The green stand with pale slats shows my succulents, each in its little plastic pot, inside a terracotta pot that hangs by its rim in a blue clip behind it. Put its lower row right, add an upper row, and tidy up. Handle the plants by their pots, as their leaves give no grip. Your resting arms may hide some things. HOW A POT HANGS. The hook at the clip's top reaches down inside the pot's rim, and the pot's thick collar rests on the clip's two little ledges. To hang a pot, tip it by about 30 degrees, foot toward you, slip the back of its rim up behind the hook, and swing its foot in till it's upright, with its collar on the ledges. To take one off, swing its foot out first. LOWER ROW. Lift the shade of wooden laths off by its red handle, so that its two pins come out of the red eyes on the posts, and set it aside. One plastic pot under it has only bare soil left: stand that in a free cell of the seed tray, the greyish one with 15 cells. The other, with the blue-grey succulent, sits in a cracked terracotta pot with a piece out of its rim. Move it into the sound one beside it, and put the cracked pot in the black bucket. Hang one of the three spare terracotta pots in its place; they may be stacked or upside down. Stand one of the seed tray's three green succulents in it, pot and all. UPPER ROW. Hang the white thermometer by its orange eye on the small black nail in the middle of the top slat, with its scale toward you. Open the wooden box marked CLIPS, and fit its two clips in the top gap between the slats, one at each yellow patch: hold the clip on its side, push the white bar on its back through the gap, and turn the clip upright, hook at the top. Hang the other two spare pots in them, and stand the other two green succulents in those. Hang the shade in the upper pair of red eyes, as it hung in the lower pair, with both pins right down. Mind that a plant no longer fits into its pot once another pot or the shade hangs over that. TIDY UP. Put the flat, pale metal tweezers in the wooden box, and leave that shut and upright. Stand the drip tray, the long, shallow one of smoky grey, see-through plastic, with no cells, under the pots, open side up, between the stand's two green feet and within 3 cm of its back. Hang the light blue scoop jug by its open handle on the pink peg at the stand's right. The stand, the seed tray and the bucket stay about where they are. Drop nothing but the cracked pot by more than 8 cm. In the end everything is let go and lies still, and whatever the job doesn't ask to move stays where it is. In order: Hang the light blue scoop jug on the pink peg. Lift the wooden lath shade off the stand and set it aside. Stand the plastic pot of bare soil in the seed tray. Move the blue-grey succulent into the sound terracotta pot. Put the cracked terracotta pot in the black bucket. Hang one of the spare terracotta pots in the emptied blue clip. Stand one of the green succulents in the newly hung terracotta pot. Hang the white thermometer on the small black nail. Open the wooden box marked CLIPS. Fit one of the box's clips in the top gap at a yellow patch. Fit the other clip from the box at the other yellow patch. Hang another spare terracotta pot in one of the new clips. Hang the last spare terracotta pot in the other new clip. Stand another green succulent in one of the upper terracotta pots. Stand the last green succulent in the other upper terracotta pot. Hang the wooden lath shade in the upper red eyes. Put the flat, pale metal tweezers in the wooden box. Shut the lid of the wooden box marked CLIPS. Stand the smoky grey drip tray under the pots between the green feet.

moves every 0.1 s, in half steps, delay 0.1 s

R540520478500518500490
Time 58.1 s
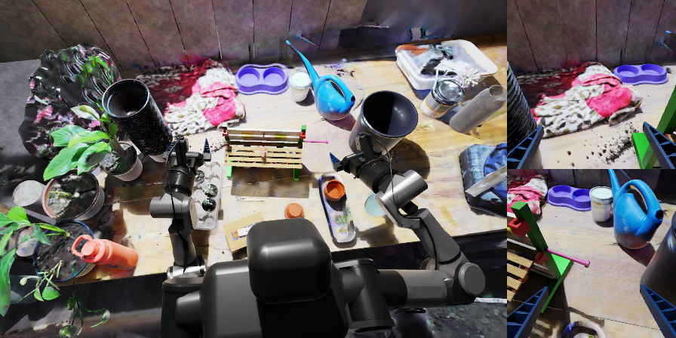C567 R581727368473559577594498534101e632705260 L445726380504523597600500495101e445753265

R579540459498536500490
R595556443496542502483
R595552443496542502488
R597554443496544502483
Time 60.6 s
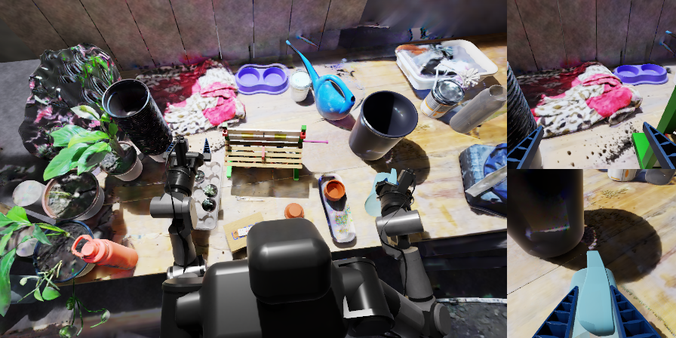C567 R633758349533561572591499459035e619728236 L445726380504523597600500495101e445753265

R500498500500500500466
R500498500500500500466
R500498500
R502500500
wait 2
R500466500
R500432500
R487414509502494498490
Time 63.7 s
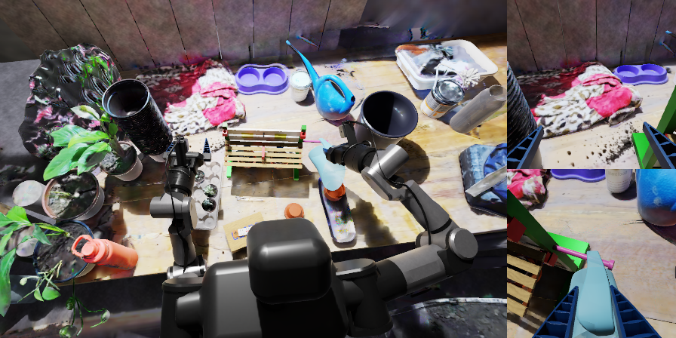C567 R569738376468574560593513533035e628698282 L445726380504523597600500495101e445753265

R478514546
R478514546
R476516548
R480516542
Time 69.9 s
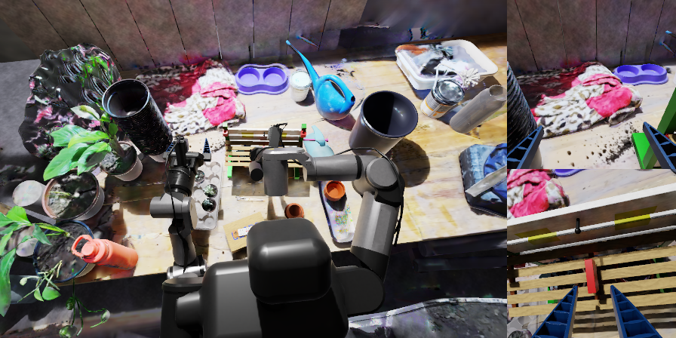C567 R511735367496582557599511491036e579675321 L445726380504523597600500495101e445753265

R494490505501498490500
R505494506
R504494504
R504494504
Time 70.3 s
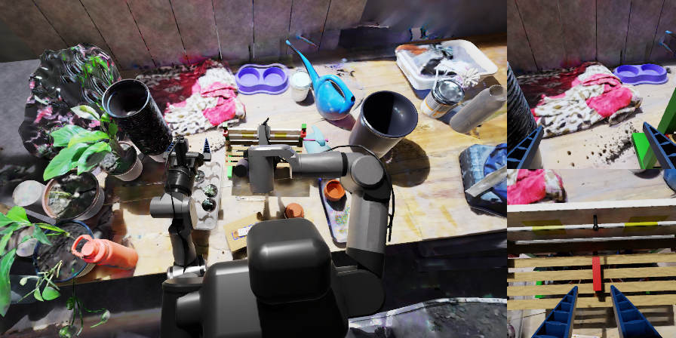C567 R509734367503583556600500495036e571673321 L445726380504523597600500495101e445753265

R505494506
R502496504
R502496502
hold
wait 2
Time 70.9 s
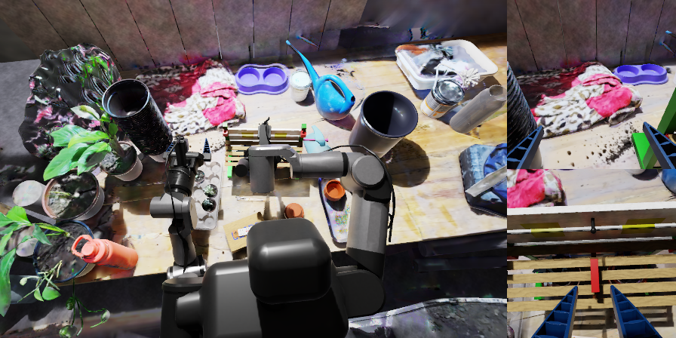C567 R510733368503583556600500495036e571673321 L445726380504523597600500495101e445753265

hold
R501518516
R505536532498496500500
R507542528
R506534520
R503528516
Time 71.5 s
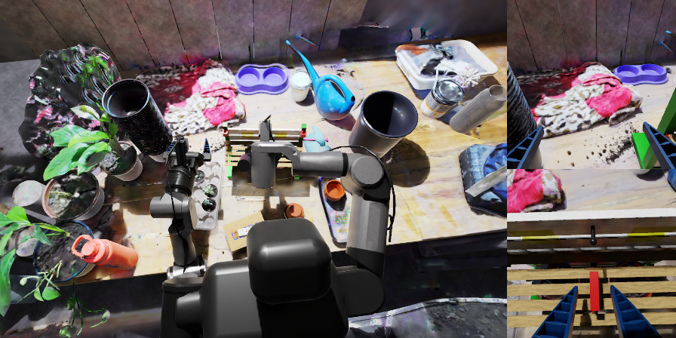C567 R510738372502583556600500497036e572675322 L445726380504523597600500495101e445753265

R501530512
R499522506498500498464
R498512500498500498464
R498506496500498500478
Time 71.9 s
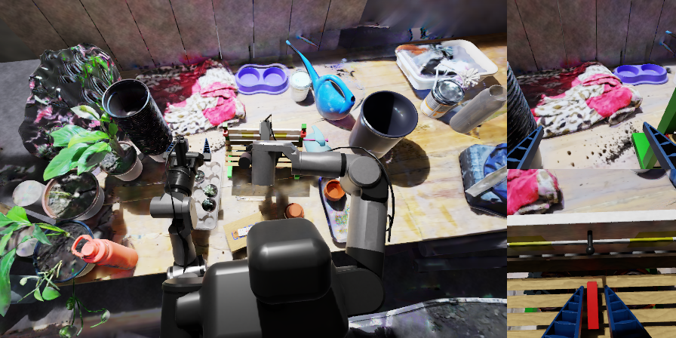C567 R511742375502583556600500496022e571678322 L445726380504523597600500495101e445753265

R500506496500498500491
R500506496498500500491
R500504498498500500491
R500504498
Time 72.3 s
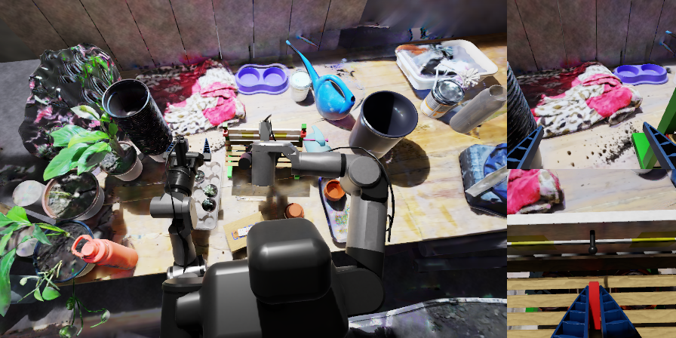C567 R510742375502583556600500497010e571678322 L445726380504523597600500495101e445753265

R500504496
R500504498
R500504498
R500504498
R500504498
R500504498
R500504498
R500504498
R500504498
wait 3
R500490498
R500478498504500500491
R500468498
R500460500
R499458484498500500491
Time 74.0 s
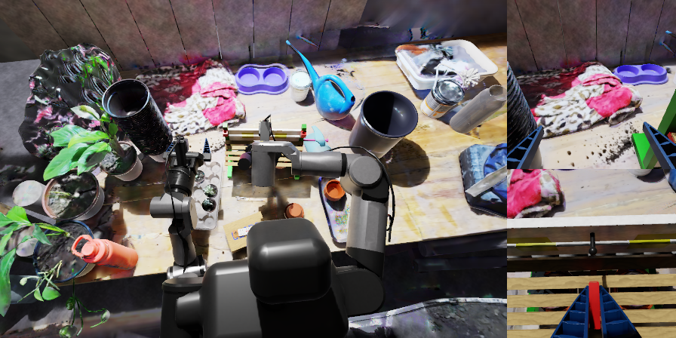C567 R510739375502582557600500497010e572676322 L445726380504523597600500495101e445753265

R499456468
R505466445498500502491
R514472434
R556488451499500508491
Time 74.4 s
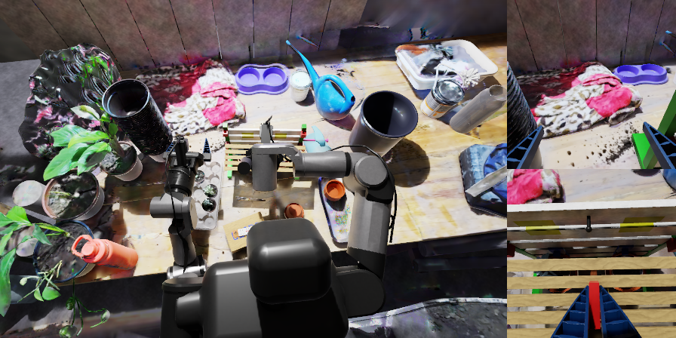C567 R511734367502584554600500496010e573673321 L445726380504523597600500495101e445753265

R594496473497502514491
R619504485495510514491
R615504480495512512491
R614500478497522510491
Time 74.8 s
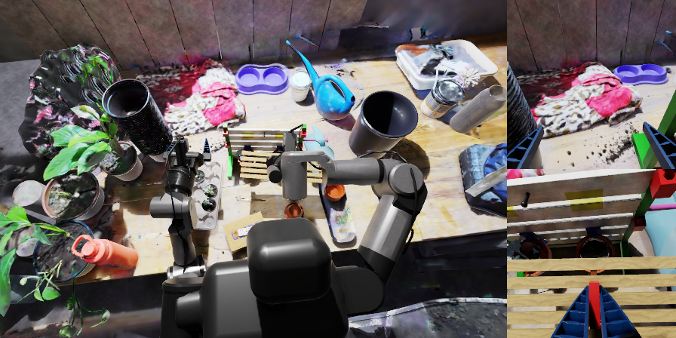C567 R527735359497586551600506494010e592673316 L445726380504523597600500495101e445753265

R616498473499532508491
R614496468500544504491
R611492464500552502491
R609490462502558500491
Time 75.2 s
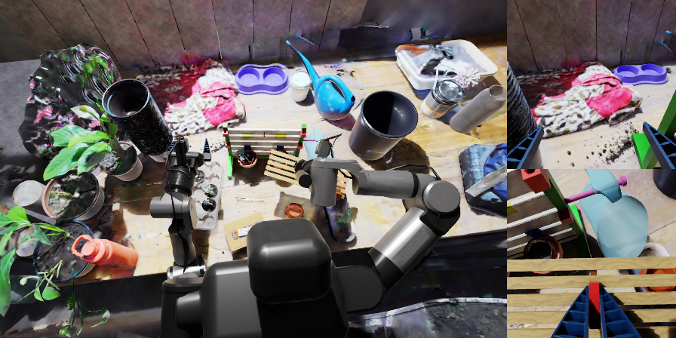C567 R553736351506588548594511467010e611671304 L445726380504523597600500495101e445753265

R611490462502564498491
R609500464501562494491
R610510468501560494491
R610524470499556494491
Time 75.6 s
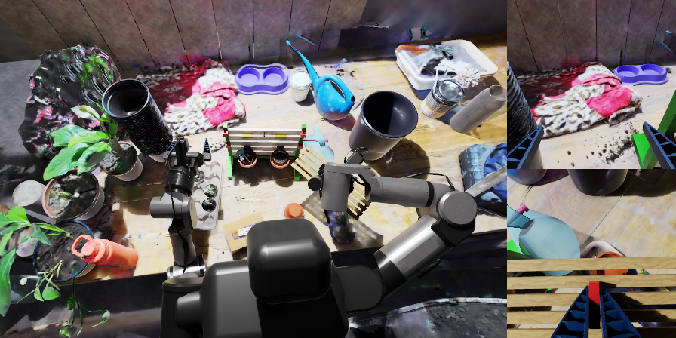C567 R575736342528587540571510430010e617669297 L445726380504523597600500495101e445753265

R612532474499554492491
R609542482499550490491
R607552486499546490491
R603560489497542490491
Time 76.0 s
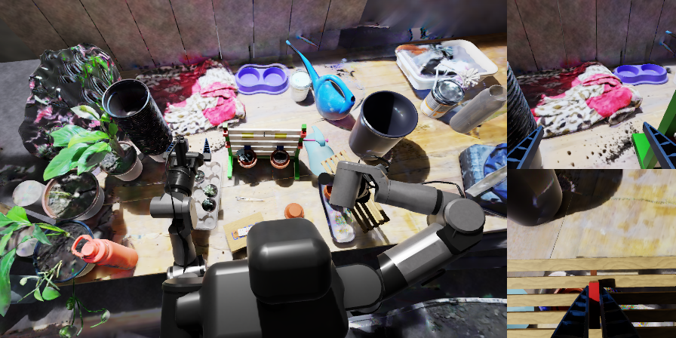C567 R594743337543586527544506411010e621671292 L445726380504523597600500495101e445753265

R602564491497540488491
R600564493497540488491
R598566493497538488491
R558538499499522494491
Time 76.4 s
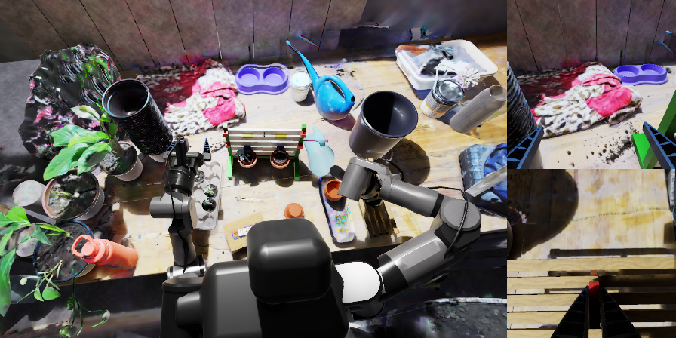C567 R616758334555583508513501401010e624675290 L445726380504523597600500495101e445753265

R520510502502506498491e498496502
R501496508
R503492508
R501492508
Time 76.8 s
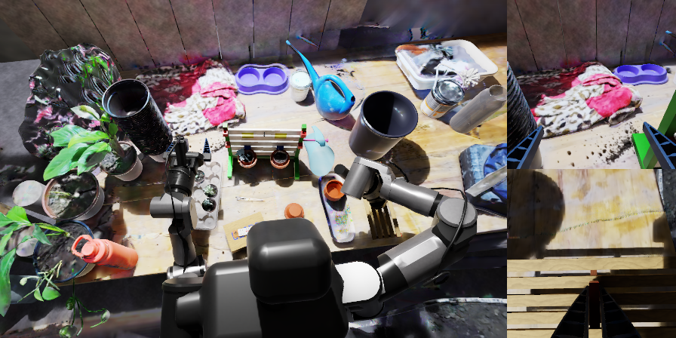C567 R621762333557582504508499400010e624677291 L445726380504523597600500495101e445753265

R501494508
R503496506
R502496504
hold
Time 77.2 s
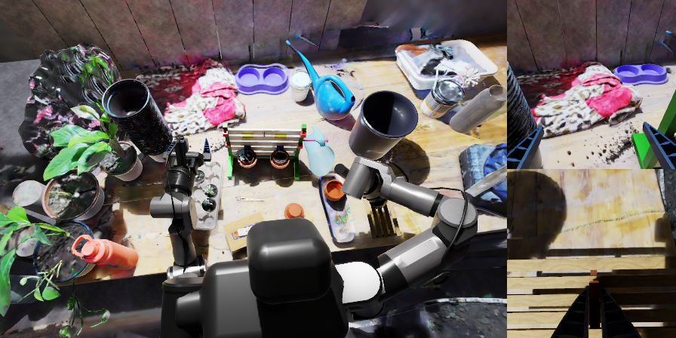C567 R621761334557582505508500400010e624676291 L445726380504523597600500495101e445753265

hold
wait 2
R500526502498500502491
R500554502498500504491
R500564496
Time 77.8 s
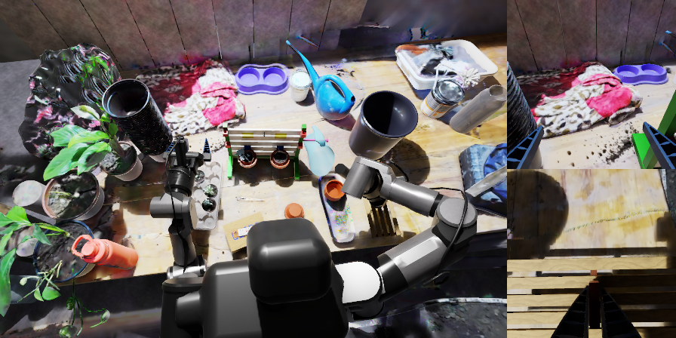C567 R621762335557582505508501400010e624677291 L445726380504523597600500495101e445753265

R499560494496500504491
R498546496
R500534496
R500518498
